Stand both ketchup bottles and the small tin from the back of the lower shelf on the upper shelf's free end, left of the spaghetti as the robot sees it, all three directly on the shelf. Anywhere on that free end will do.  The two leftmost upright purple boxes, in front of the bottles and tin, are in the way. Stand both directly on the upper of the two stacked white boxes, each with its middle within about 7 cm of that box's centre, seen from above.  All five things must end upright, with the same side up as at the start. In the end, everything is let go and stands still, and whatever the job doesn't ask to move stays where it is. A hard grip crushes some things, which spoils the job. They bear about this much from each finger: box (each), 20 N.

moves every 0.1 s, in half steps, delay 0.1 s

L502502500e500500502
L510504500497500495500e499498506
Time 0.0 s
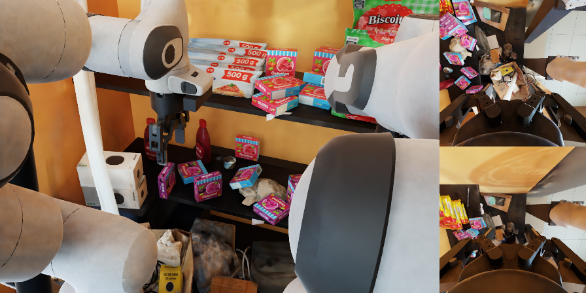C533 R574627400501600499464500407085e533541289 L471627436499600498466498406085e430541327

L522510497494498489500e497494515
L533514499491498486500e497490525
L541516501490498482500e497486533
L549516502487496476500e498486539
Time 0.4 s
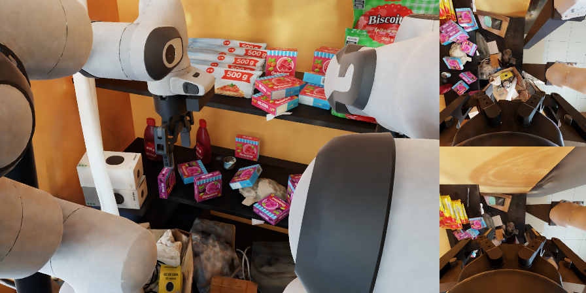C533 R574627400501600499464500407085e533541289 L477629436509599492468496406085e430540331

L555520500484494473500e498484546
L560522503483492471500e499484551
L565522506482488471500e502484557
L565520508481486469500e505484560
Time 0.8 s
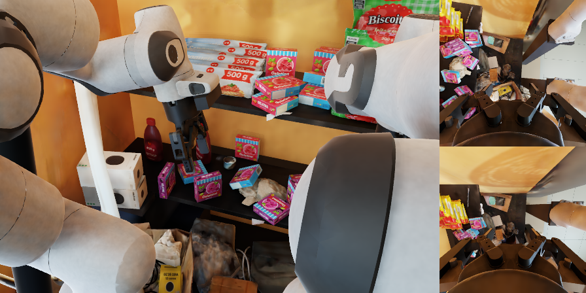C533 R574627400501600499464500407085e533541289 L489634436530594482473490404085e430537341

L567520514481484467500e510486565
L566524521481478467500e513488569
L561528528480476472500e518488574
L557532535480472474500e525492577
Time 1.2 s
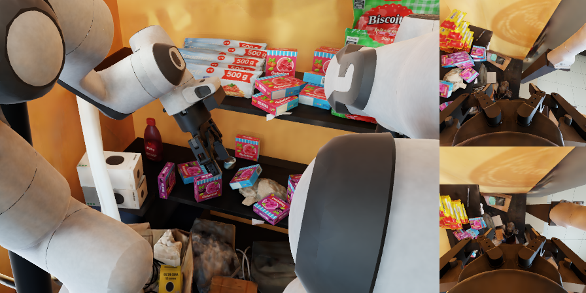C533 R574627400501600499464500407085e533541289 L502639439553581475485480403085e433534354

L550536542480468476500e531494575
L541544548483466477500e534498574
L532550554484464481500e540502573
L521558561487460486500e546506570
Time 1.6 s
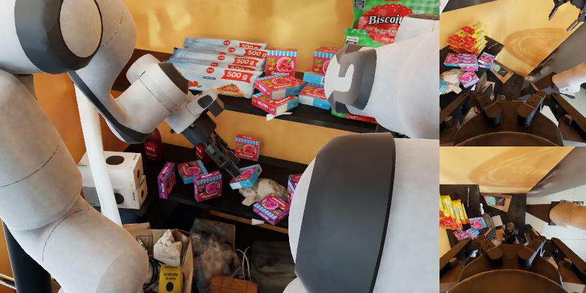C533 R574627400501600499464500407085e533541289 L510646447570569479503468405085e438534367

L508566564488456490500e551510565
L494570565490454494500e554514560
L482574567494456499500e557518557
L469578566495454505500e560520552
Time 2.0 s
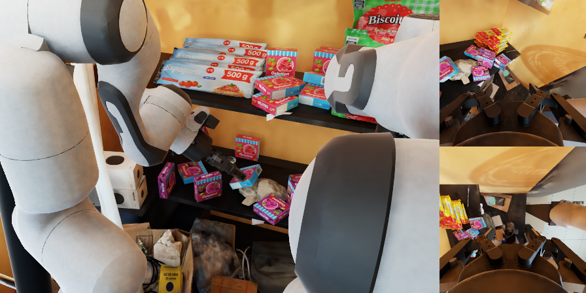C533 R574627400501600499464500407085e533541289 L510660460577563498532459415085e449536380

L459576564498454509500e567524545
L446574561502456510500e570526538
L433570561503456512500e567530537
L424562557505456515500e566532529
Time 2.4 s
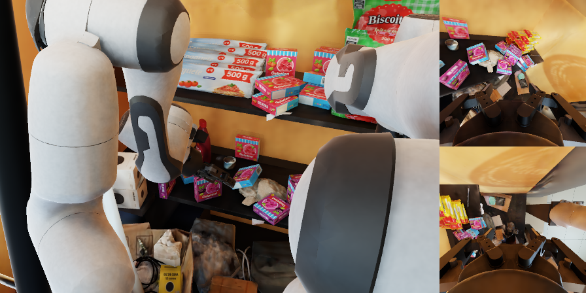C533 R574627400501600499464500407085e533541289 L499676473569568522561460432085e461541389

L425552551508460519500e568532520
L422542547510462518500e565532515
L418532546510464518500e562534513
L419522542512466518500e559534508
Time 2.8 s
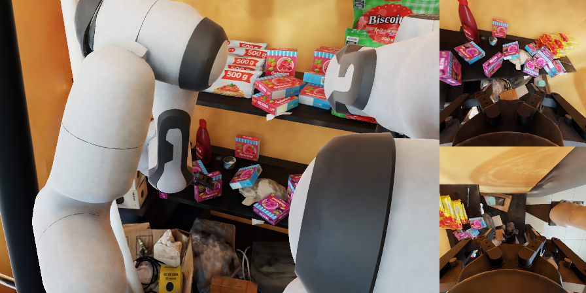C533 R574627400501600499464500407085e533541289 L479687485547575547586474455085e476548393

L426512536512468518500e558534502
L430504534514470517500e553532499
L435496532514474515500e549532498
L442490527513476514500e542528495
